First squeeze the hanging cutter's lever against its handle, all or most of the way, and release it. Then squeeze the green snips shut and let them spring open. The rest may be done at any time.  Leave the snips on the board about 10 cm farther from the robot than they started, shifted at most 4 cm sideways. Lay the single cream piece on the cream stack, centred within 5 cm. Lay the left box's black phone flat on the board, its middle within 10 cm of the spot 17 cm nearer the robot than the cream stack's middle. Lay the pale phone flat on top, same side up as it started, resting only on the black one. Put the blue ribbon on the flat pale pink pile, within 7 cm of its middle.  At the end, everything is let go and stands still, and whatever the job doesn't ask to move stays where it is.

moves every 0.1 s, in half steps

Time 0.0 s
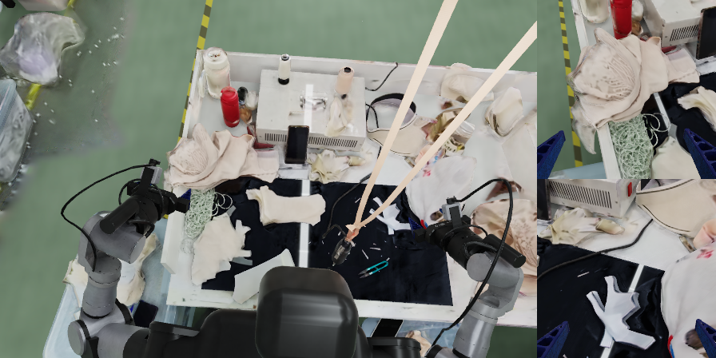C564 R622780361474558578595502530103e615757251 L437751370525559577595500469104e405753274

R470476472501484503500
R439454444500468504500
R446454441504472502494
R454466450504478502494
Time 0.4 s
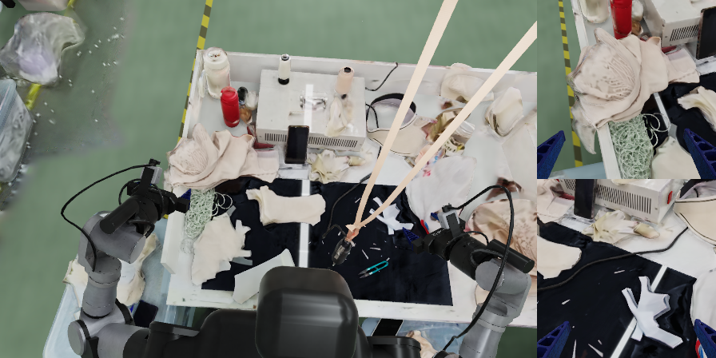C564 R612772352459556572588504547100e616755248 L437751370525559577595500469104e405753274

R453472452503478504500
R473480470504486502500
R473486470505490503500
R457484458507486504500
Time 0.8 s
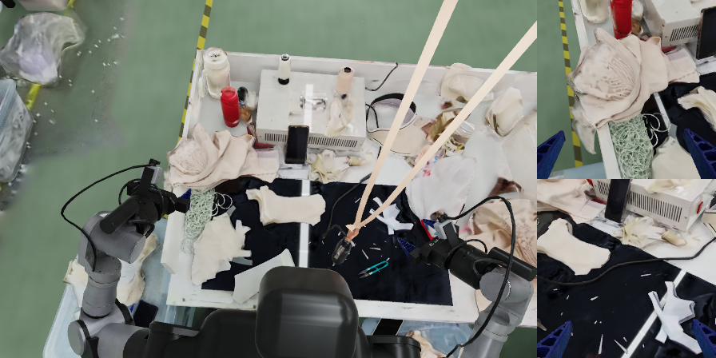C564 R604768344449552569582504557098e615756244 L437751370525559577595500469104e405753274

R447482451509482505500
R469490469505488503500
R469496469507492504492
R453494461511488506492
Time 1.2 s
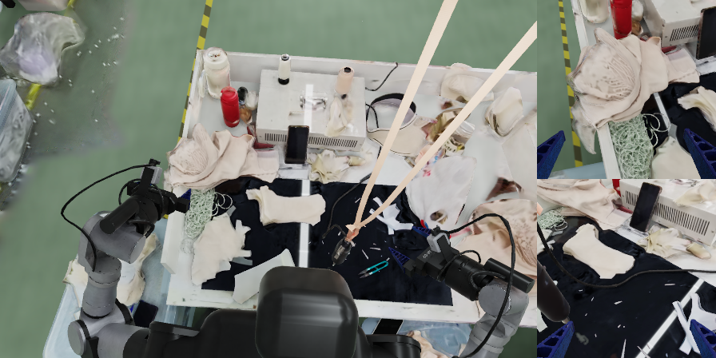C564 R595766337441546567576503565093e611759239 L437751370525559577595500469104e405753274

R444496453510486508495
R465498472506492506500
R462504474507494504495
R447506467511492506495
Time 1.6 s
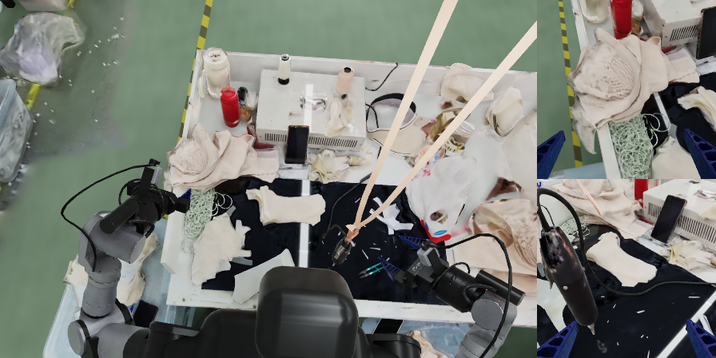C564 R585766330435539565571502570088e604762233 L437751370525559577595500469104e405753274

R442508464510492508500
R461506476506494506500
R467508482506496506500
R467510482506496506500
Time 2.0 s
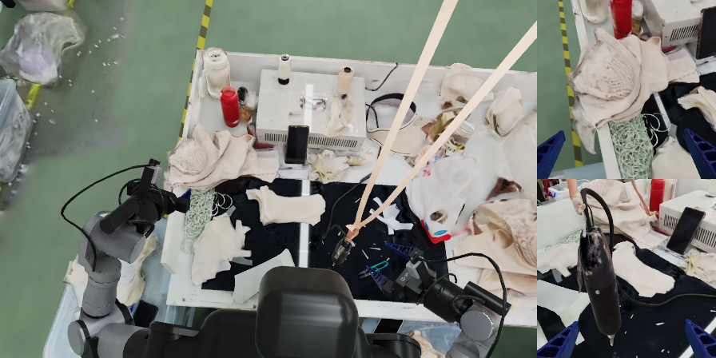C564 R577767325431533564568501573086e596766228 L437751370525559577595500469104e405753274

R468512483504496505500
R475508487504498505500
R481508489
R484506491503498504500
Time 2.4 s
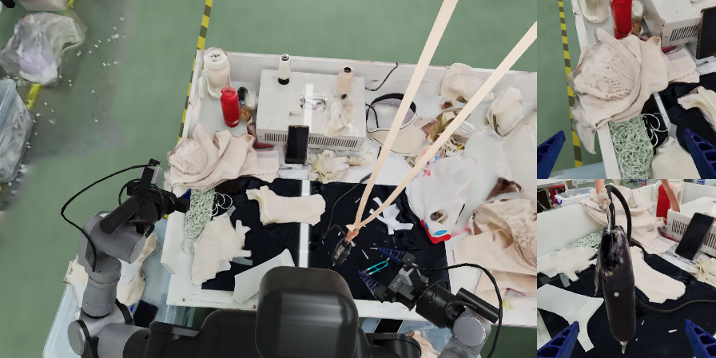C564 R572769323429529564567500574086e590767225 L437751370525559577595500469104e405753274

R486506492
R488506493501498503500
R488504493504498502500
R488504493
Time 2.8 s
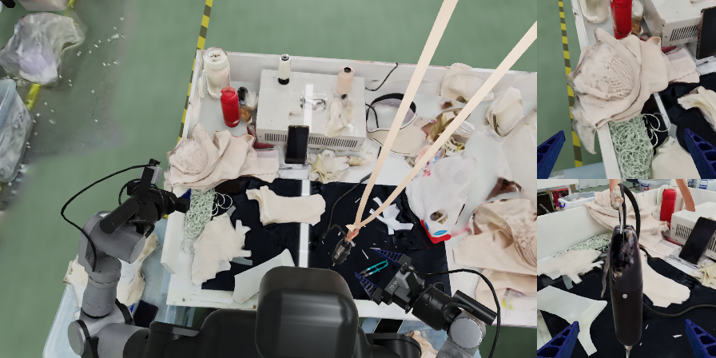C564 R570770322428526564566499575086e588768224 L437751370525559577595500469104e405753274

R490504492
R493504496e501494489
R496502498e505494491
hold
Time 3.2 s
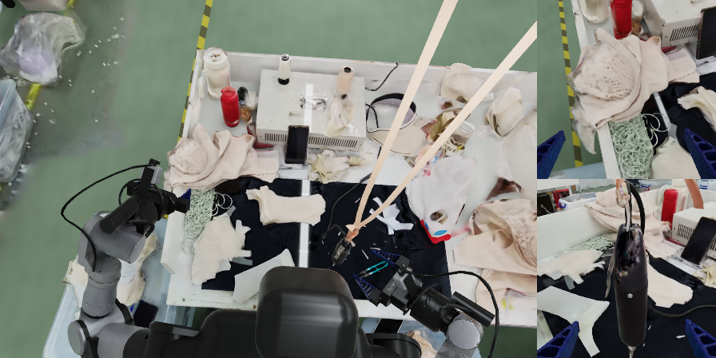C564 R569770321428526564566500575086e587767223 L437751370525559577595500469104e405753274

hold
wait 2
R482504515
R464506533
R455504537
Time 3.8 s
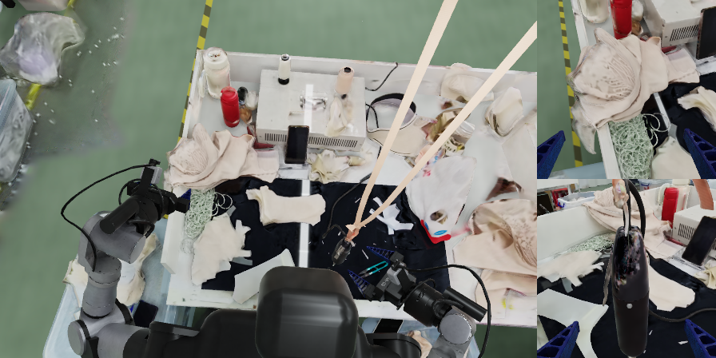C564 R565771325428527564567500575086e587768225 L437751370525559577595500469104e405753274

R459504533
R475502521e512496500
R480502516e519492494
R479510514
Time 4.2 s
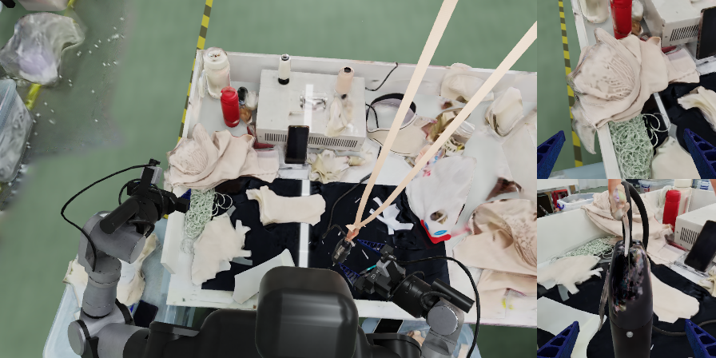C564 R560772330428526564566500575086e587769226 L437751370525559577595500469104e405753274

R478508515
R487502511
R491500509e516492495
R490502510e522490494
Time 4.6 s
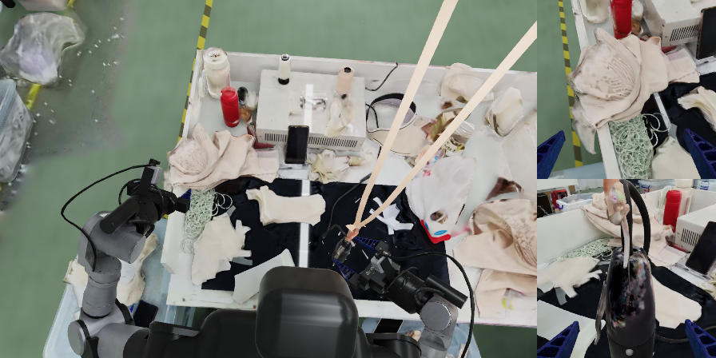C564 R557773332428526564566499575086e588769227 L437751370525559577595500469104e405753274

R490506506
R489504508
R491504509
R490502510
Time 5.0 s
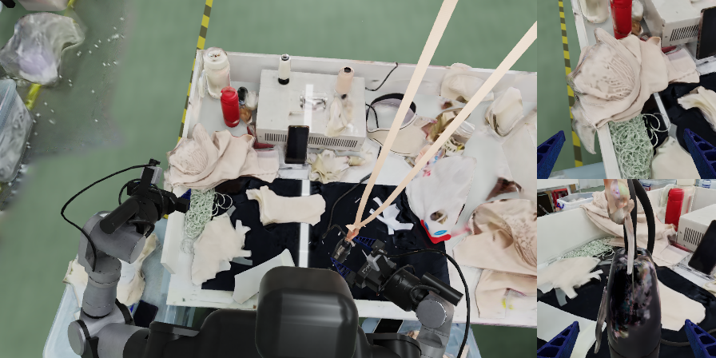C564 R555774333428527564566500575086e589768227 L437751370525559577595500469104e405753274

R494500506501500503460e512496500
R498500504501500503460e512494495
R501504498498500499460
R500502500500500500460
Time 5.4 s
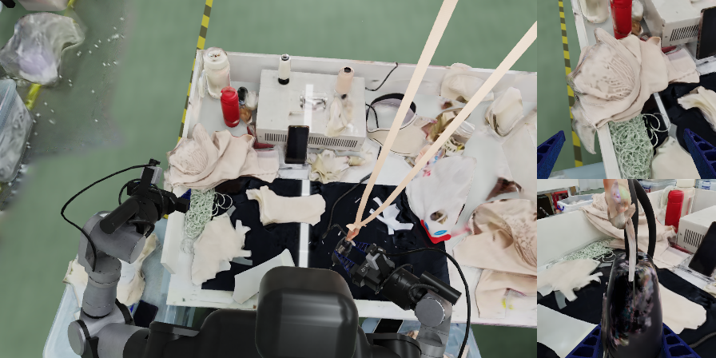C564 R554774334428526564566500575041e591768227 L437751370525559577595500469104e405753274

R500502500500500500460
R500502500500500500461
R502502501500500500461
R502502501500500500461
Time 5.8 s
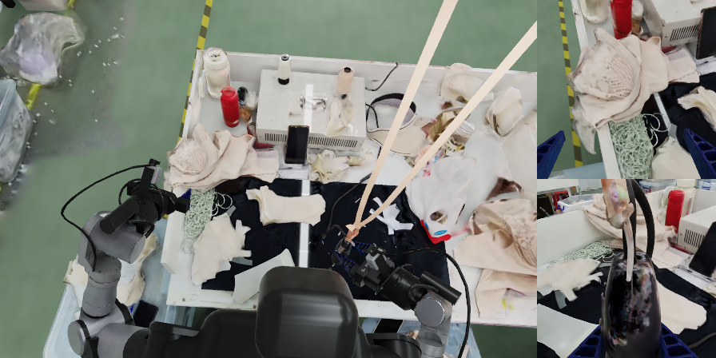C564 R554774334427526564566500575040e591768227 L437751370525559577595500469104e405753274

hold
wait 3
R500498500500500500540
R500498500500500500540
R500498500500500500535
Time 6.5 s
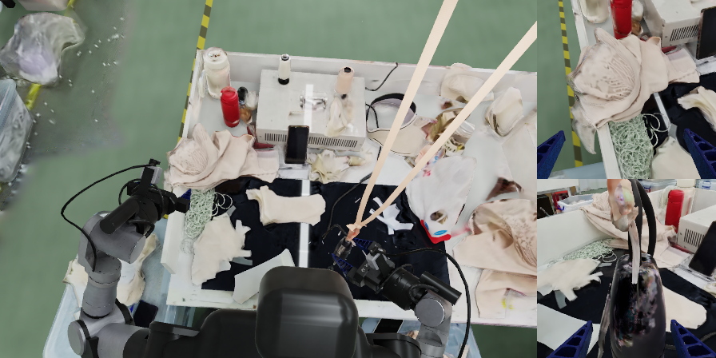C564 R554774334427526564566500575071e591768227 L437751370525559577595500469104e405753274

R500500500500500500515
hold
hold
hold
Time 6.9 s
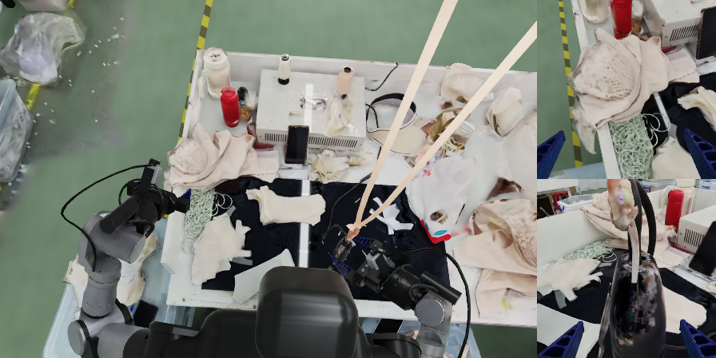C564 R554774334427526564566500575079e591767227 L437751370525559577595500469104e405753274

hold
R523492483499502497500
R547486464496502495500
R560486457494504494500
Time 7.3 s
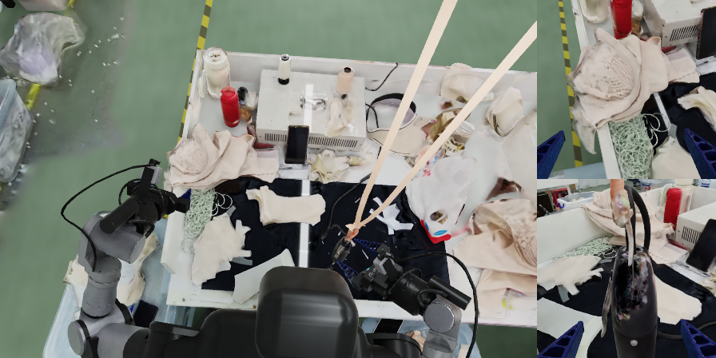C564 R560772329428528564567500575079e593765224 L437751370525559577595500469104e405753274

R540492472496504495500
R545496477489508492500
R558494473481512485500
R554494477485512485500
